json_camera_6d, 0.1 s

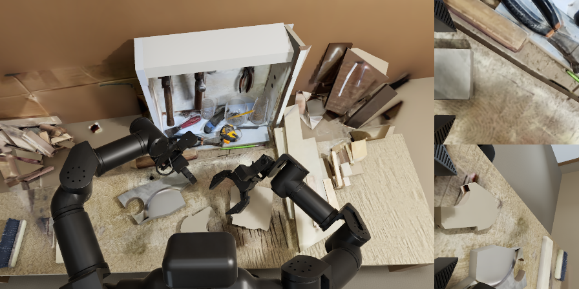R -5 224 1171, -70 65 29, -53 -75 41, 108. L -136 117 1280, 10 39 91, 68 65 -35, 108. Camera 1223, 1 -48 -88
{"right": {"position": [-0.005, 0.224, 1.171], "rotation": [-0.487, -0.132, -0.863, -0.526, -0.745, 0.411], "gripper": 0.108}, "left": {"position": [-0.136, 0.117, 1.280], "rotation": [0.728, -0.655, 0.201, 0.678, 0.645, -0.352], "gripper": 0.108}}

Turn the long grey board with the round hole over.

{"right": {"position": [-0.005, 0.223, 1.171], "rotation": [-0.487, -0.132, -0.864, -0.526, -0.745, 0.410], "gripper": 0.108}, "left": {"position": [-0.139, 0.124, 1.287], "rotation": [0.729, -0.653, 0.205, 0.678, 0.645, -0.353], "gripper": 0.108}}
